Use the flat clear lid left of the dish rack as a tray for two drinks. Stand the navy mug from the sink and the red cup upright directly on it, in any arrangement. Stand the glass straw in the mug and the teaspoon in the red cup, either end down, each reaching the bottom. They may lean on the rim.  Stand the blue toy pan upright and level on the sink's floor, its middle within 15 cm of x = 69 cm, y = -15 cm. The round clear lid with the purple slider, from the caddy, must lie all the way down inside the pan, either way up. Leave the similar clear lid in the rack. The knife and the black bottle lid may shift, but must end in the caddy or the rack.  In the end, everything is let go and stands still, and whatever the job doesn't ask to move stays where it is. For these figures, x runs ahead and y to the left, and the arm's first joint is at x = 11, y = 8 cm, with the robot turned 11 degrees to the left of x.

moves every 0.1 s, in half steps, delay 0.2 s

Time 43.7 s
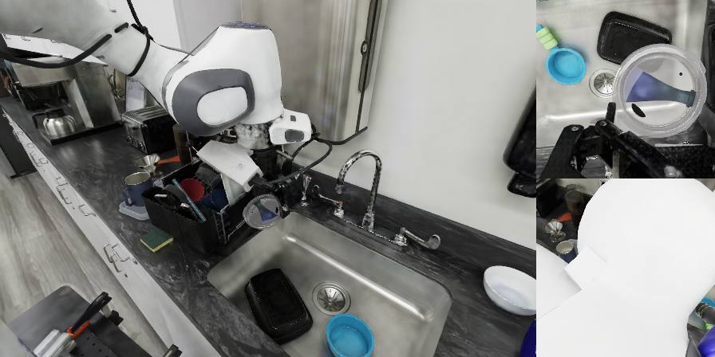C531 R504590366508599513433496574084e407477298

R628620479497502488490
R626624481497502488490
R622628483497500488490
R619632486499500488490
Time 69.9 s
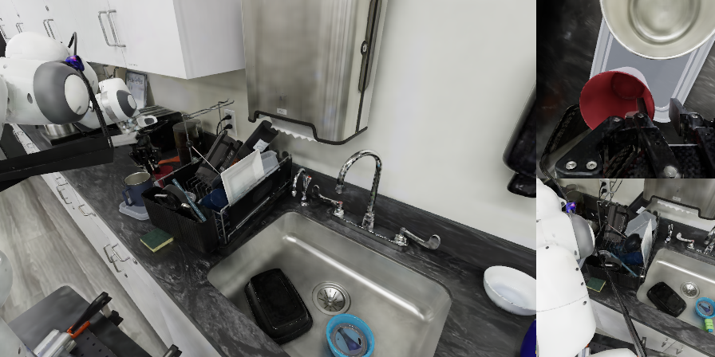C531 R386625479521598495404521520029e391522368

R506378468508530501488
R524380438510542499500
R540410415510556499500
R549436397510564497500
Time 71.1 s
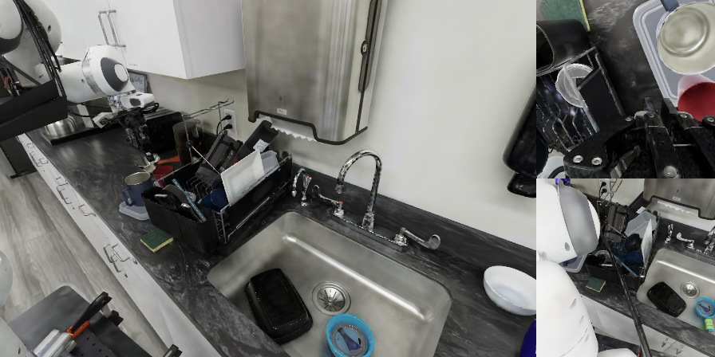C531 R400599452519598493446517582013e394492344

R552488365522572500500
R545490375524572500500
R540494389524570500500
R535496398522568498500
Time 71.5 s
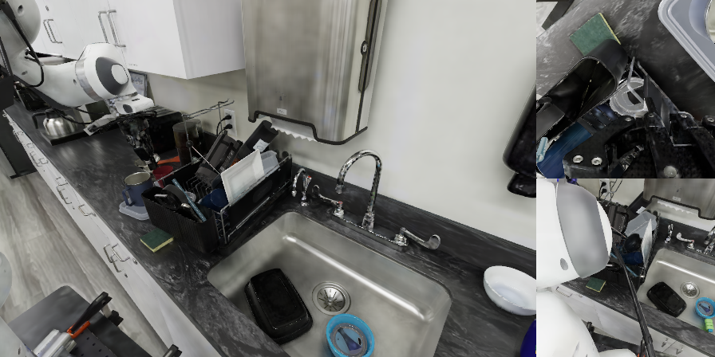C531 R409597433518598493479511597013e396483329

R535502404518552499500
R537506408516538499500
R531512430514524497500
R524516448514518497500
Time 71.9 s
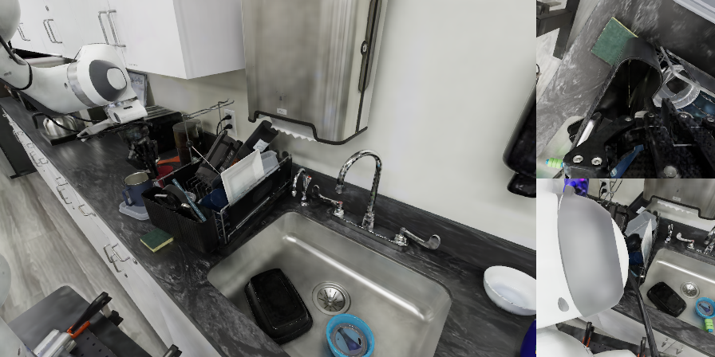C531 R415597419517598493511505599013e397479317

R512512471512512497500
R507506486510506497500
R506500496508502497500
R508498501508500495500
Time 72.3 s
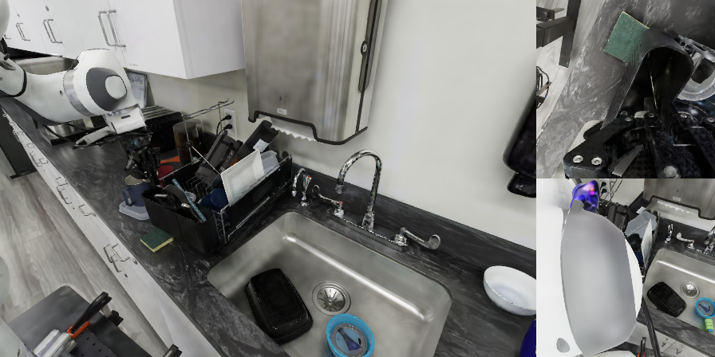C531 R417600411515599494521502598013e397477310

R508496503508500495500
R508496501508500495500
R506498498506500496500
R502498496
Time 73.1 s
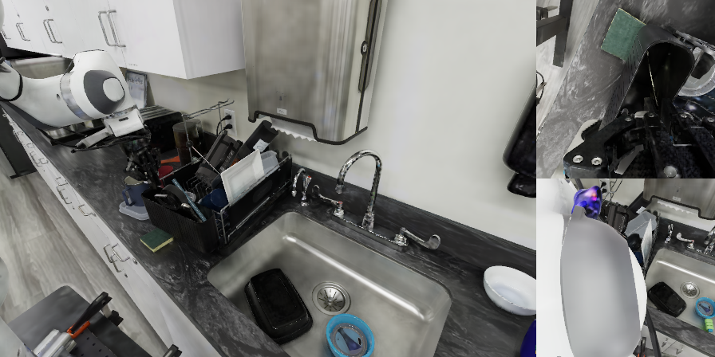C531 R418599411517598498521498598013e397477308

hold
hold
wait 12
R500498504
hold
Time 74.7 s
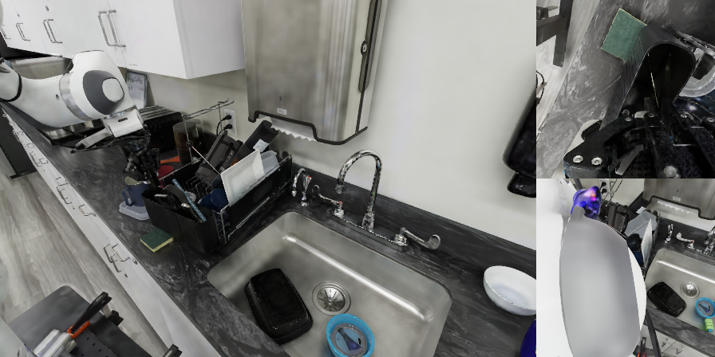C531 R418600410517598498521498598013e397477308

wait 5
R500514500
R498528502
R498548504
R497558508
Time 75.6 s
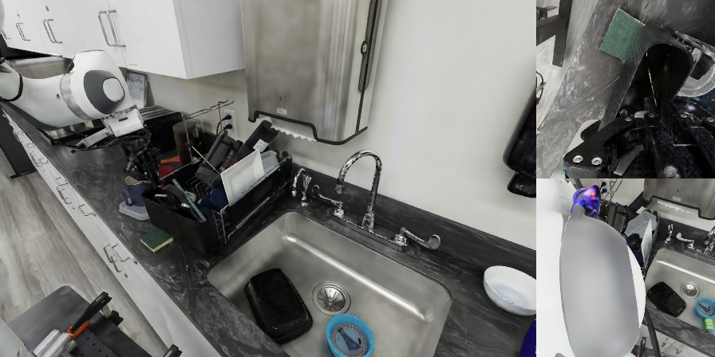C531 R418600411517598498521498598013e397477309

R498550506
R500546502
R502536500
R504526500
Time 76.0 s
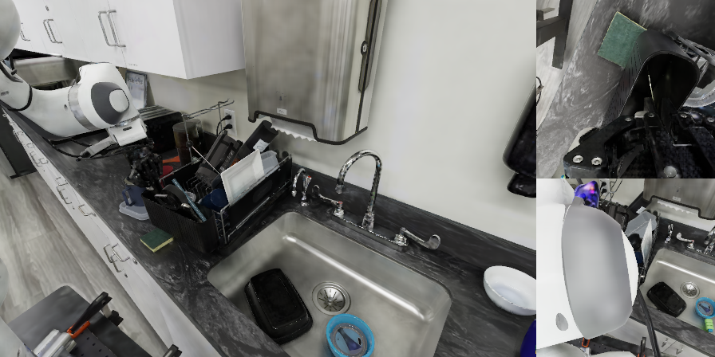C531 R418607412517599497521499598013e397478314

R504522498
R506520498
R506520498
R506520496
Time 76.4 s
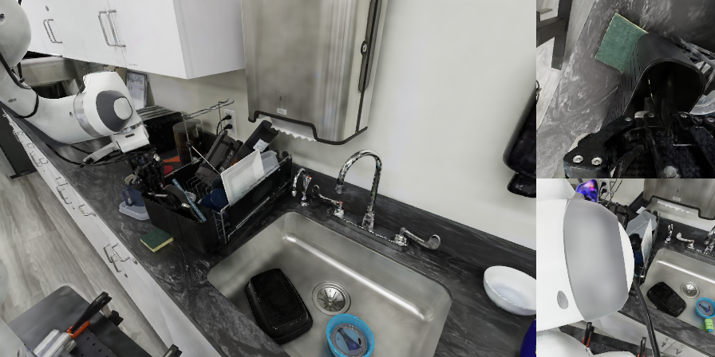C531 R418611413517599497521499598013e398479317

R506520496
R506520496
R506518496
R506514496
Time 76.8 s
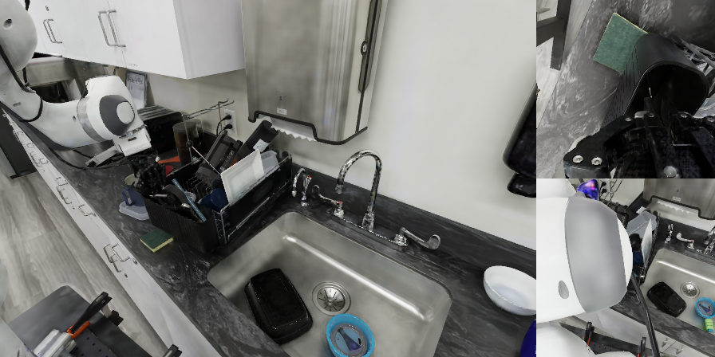C531 R418613413517599497521499598013e398479319

R504508496
R504504496
R504502496
R504500496
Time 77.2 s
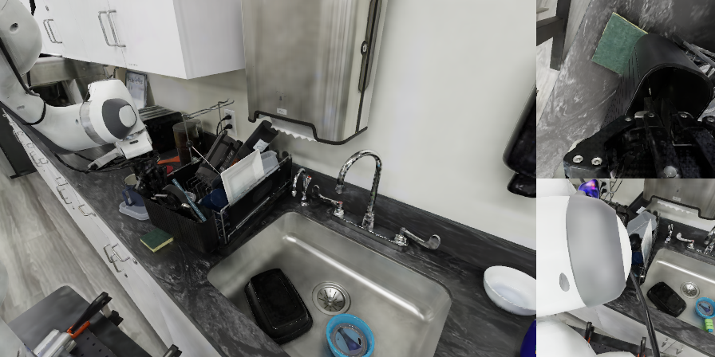C531 R418615413517599497521500598013e398480321

R504500496
R502502494
R503502492
R501500492
R500498494
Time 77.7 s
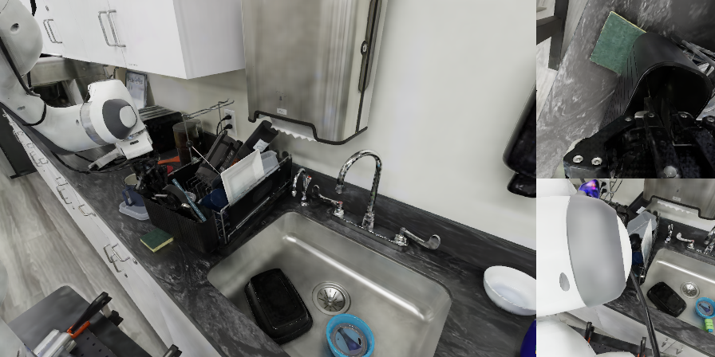C531 R419615413517598498521499598013e398480321

R500496496
R500494498
R500494498
R500494498
hold
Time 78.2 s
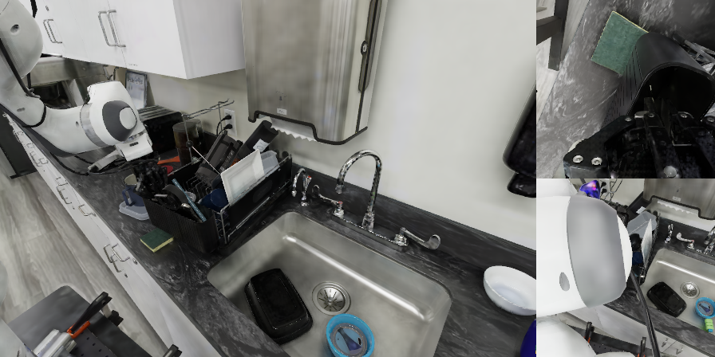C531 R419616413517598498521498598013e398480320

hold
hold
hold
hold
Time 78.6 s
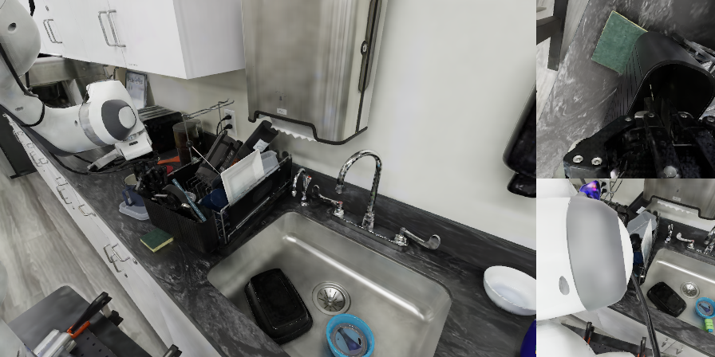C531 R419615412517598498521498598013e398480320

R504502496
R510502495
R510502495
R513500493
R515500493
R510498495
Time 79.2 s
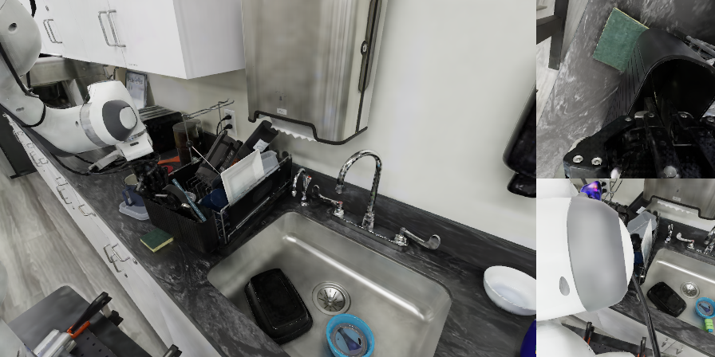C531 R420616412517598498522498598013e398480320

R513498493
R515500493
R513500493
R513502493
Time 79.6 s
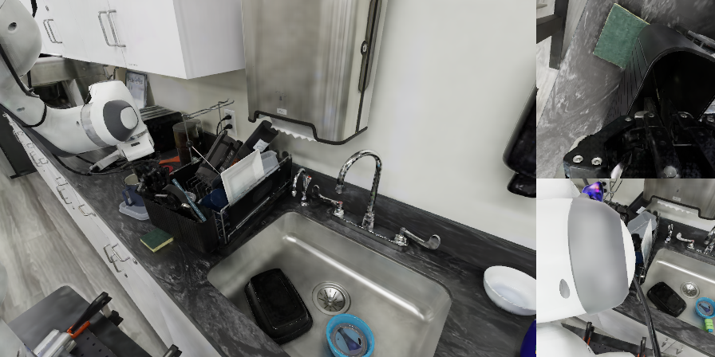C531 R421615411518598498523498597013e399479319

R511504493498498500486
R511504493498498500486
R508504495498498502490
R506504494
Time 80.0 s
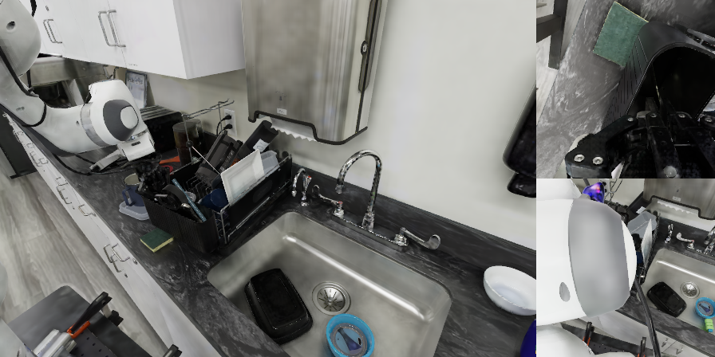C531 R422615411518598498523498597005e399479318

hold
R496500506
R494500506
R494500506
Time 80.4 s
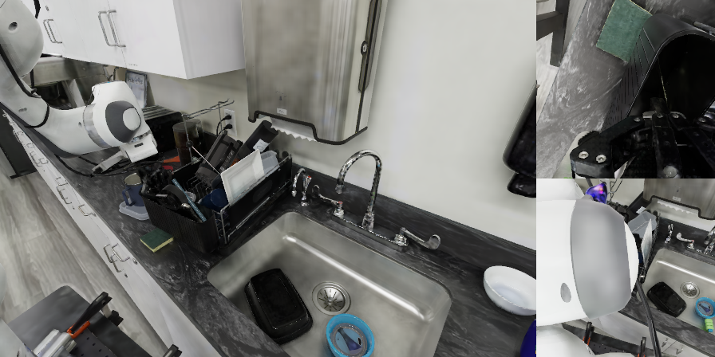C531 R424616409518598497522499598000e399479318

R494500506
R494500506
R494500506
R496500506
R496500506
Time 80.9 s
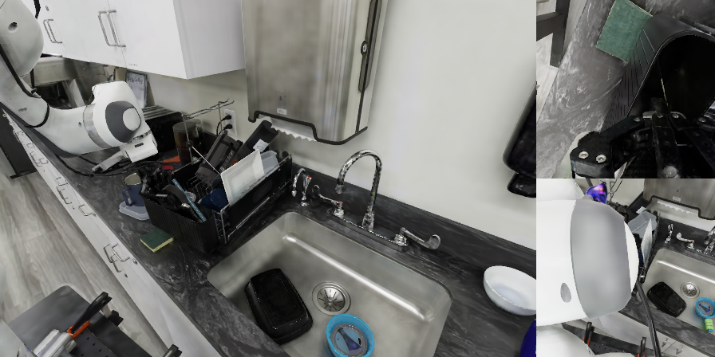C531 R423616410517598497522499598000e399479318

R498500504
hold
hold
hold
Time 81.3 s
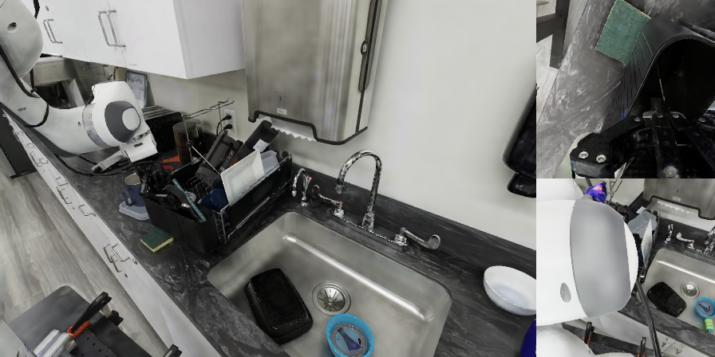C531 R423615410517599498522499598000e399479318

hold
R498492500
R494482500
R492470499
R488460495
R485444491
R479432486
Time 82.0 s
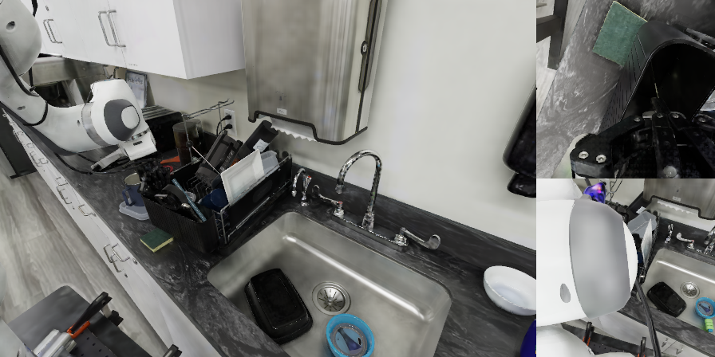C531 R422614411516599499522498598000e399479318

R481436485
R485446483
R491464481
R497480482
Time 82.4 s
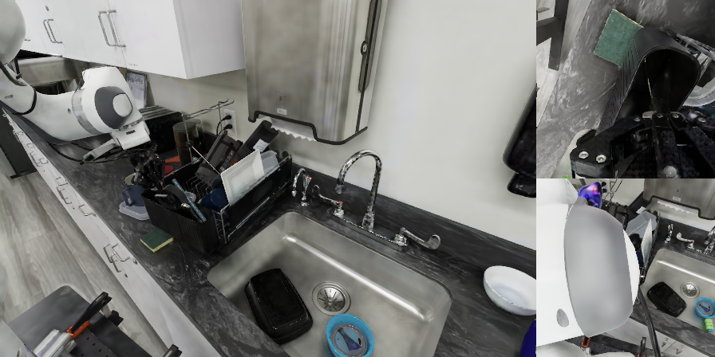C531 R419607412516599499522497598000e398478314

R501490482
R501494482
R501494482
R501494482
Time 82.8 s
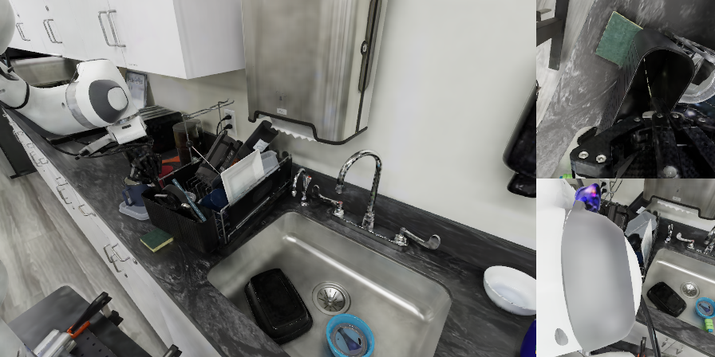C531 R418604412517599500521497598000e397477311

R501492486
R501492490
R500494494
hold
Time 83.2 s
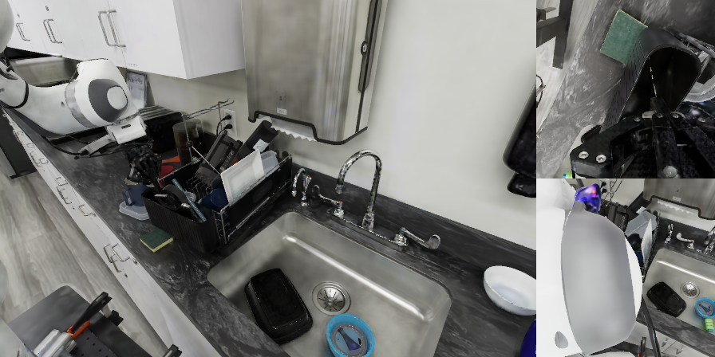C531 R418604410517599498522499598000e397477311

hold
R500504498
R500504498
R500504498
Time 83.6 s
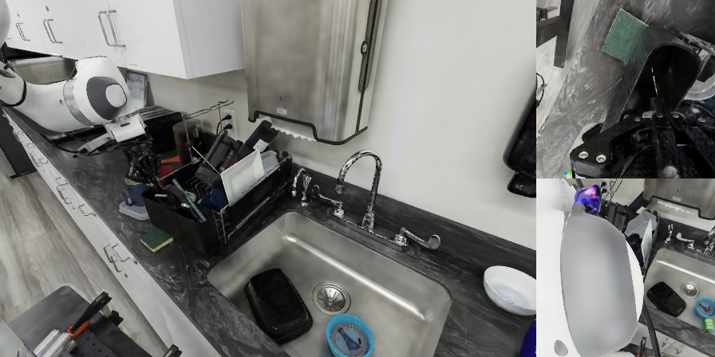C531 R418603410517599497522499598000e397477310

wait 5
R499512508502500500514
R499522512502500500514
R499534516502500498510
R500546522
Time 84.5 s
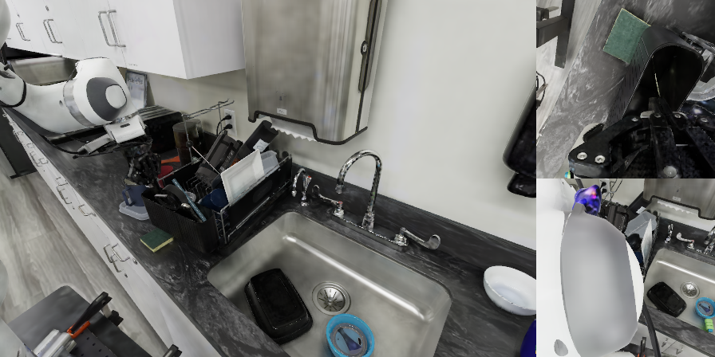C531 R418603409517599497522499598008e397477310

R502550522
R505550520
R507538519
R509532517
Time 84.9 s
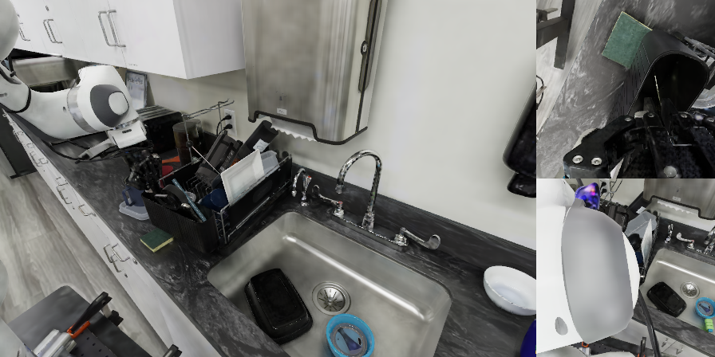C531 R418608410516599497521500598013e397478313

R511526517
R513526515
R513524515
R515526513
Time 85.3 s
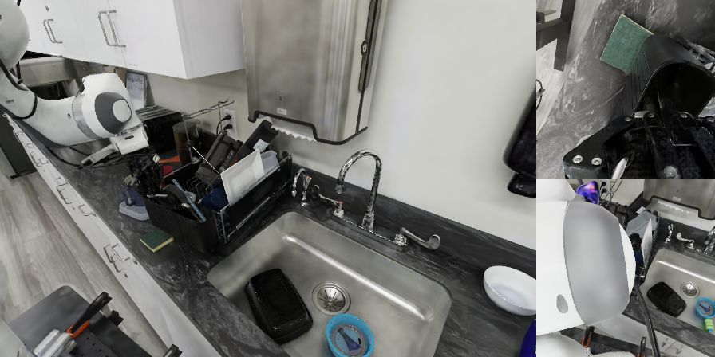C531 R417612411516599496521500598013e398479316

R515526513
R515524513
R513518513
R513514513
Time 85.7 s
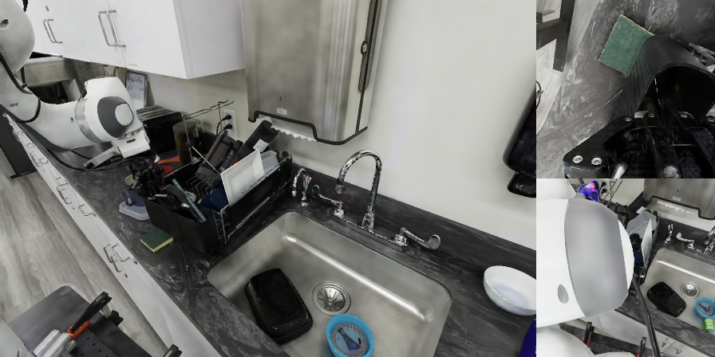C531 R418614411516599496521500598013e398479318

R513510513
R513508513
R513508513
R511508511
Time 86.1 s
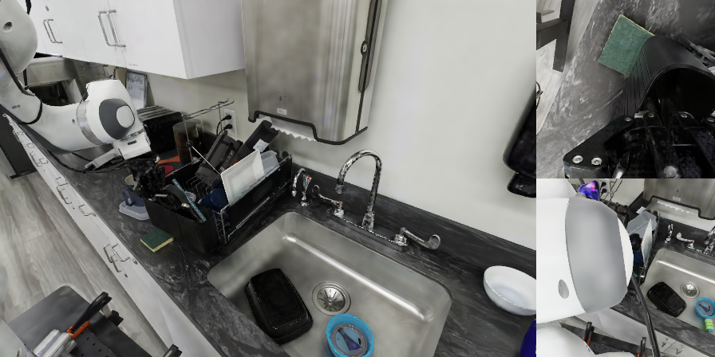C531 R418615411516599496521500598013e398479319

R508506507
R504504504
hold
hold
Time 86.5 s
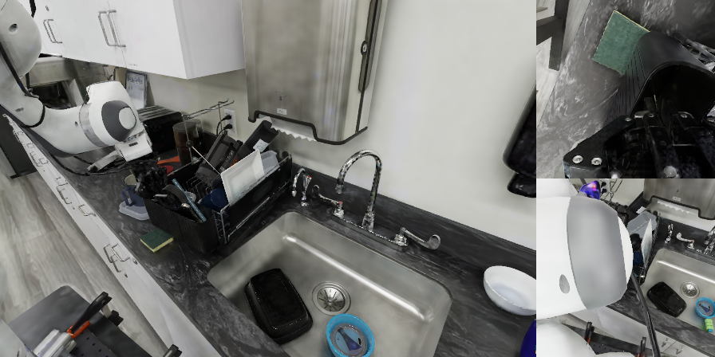C531 R419616412517598498522498598013e398480320

R500496502
R500498502
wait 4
R504500496
R510500495
R515500491
R515498489
R515500487
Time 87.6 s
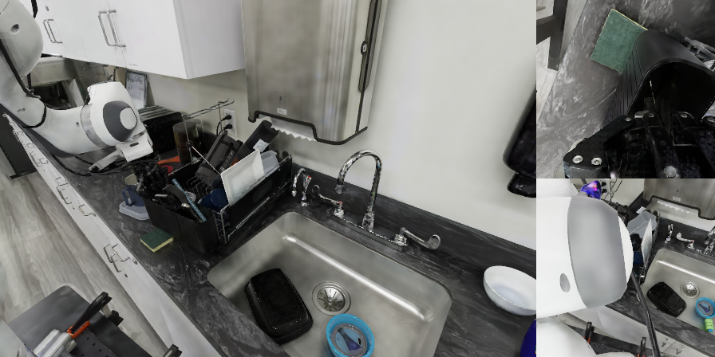C531 R420616412518598498522498597013e398480320

R515500485
R513500487
R511498487
R509498489
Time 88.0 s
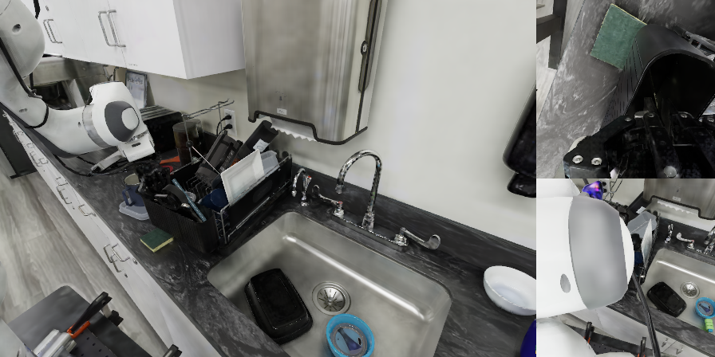C531 R421616412518598498523498597013e399480320

R507498490
R507498490
R507498490
R507498490
R507498490
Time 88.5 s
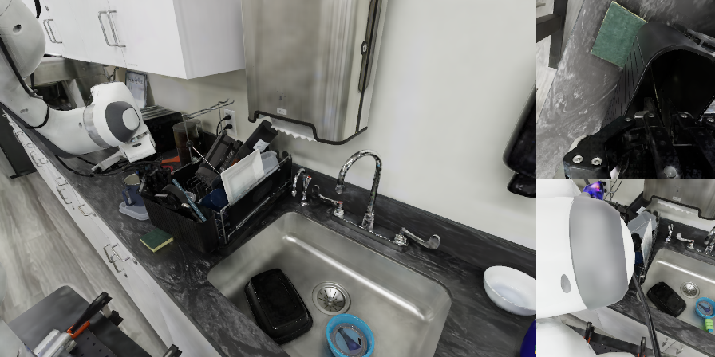C531 R422616412518598497523498597013e399480320

R505496490
R505496492
R505498492
R505498492
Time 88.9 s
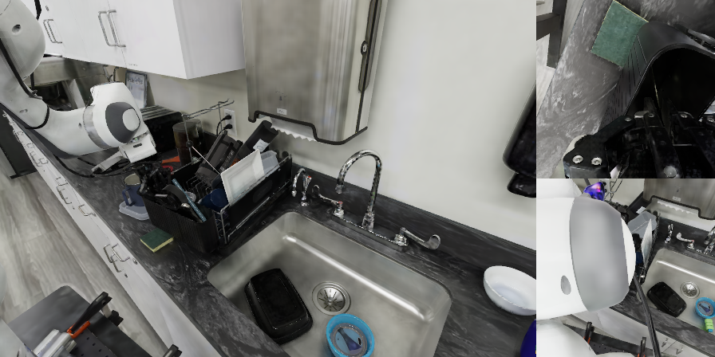C531 R422616411518598498521498598013e399480320

R503498492
R503498492
R503498492
R502498494
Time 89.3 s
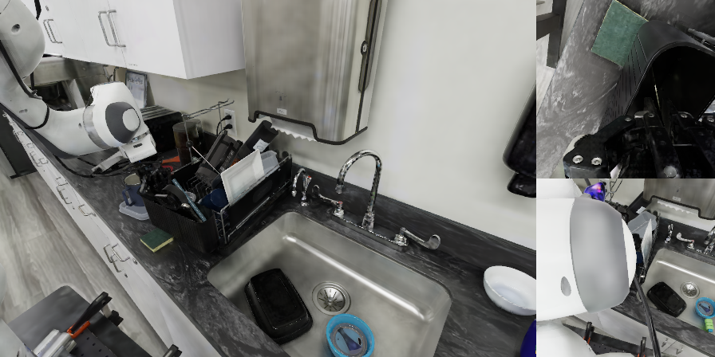C531 R422616411518598499521498598013e399480320

R502498494
R500498494
R500500494
R500500494
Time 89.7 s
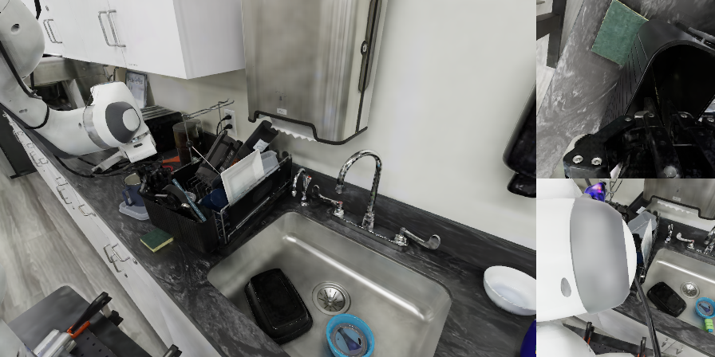C531 R422616411518598499521498598013e399480319

R500500494
R500500494
R500500494498500502486
R500500494498500502486
R499500492498500502490
R499502490496502502495
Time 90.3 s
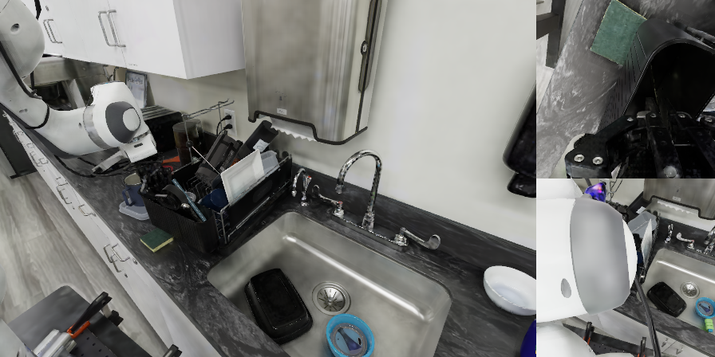C531 R423616412518598499521497598007e399479319

R499502490496502502495
R499502490496502502495
R499502490
R499502490
R499502490
R499502490
R499502490
R499502490
R499502490
R499502490
R499502490
R499502490
R499502490
R499502490
R497492492
R494482496
R492470497
R488458497
R486436499
R482418501
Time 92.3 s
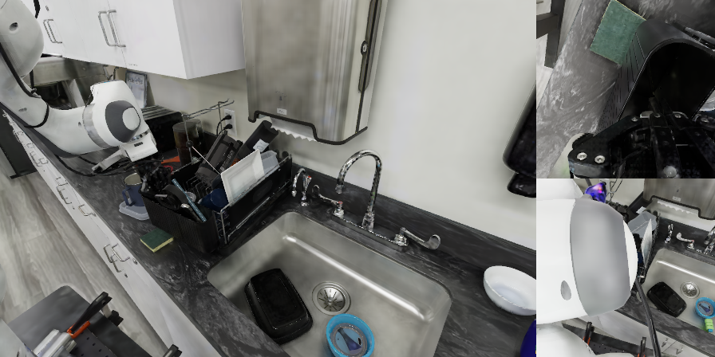C531 R423615412517598500520497598003e399479318

R480398503
R475386508
R471366516498500500497
R468352522498498498497
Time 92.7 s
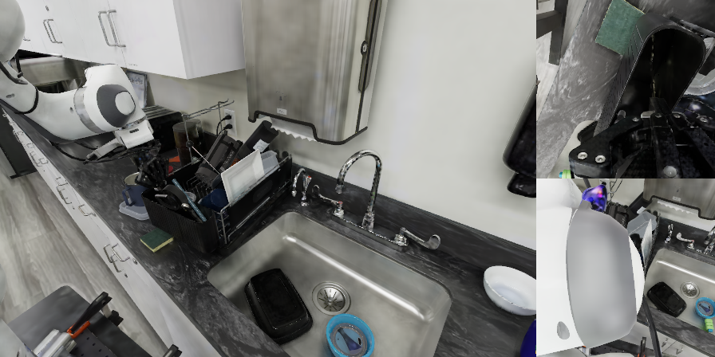C531 R424602410518598499522497598002e398477310

R457368565497496492497
R446392608495492488497
R435432650491490483497
R433466678490490477497
